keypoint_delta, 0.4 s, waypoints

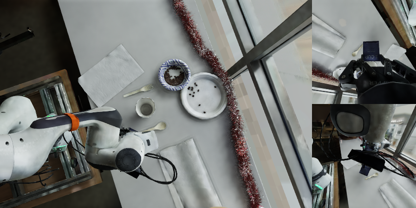R -90 1078 -11, -2 98 20, -87 -12 48, 63. Camera 1255, 0 99 10, 100 0 0

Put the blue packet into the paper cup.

R505483524524455614528464571
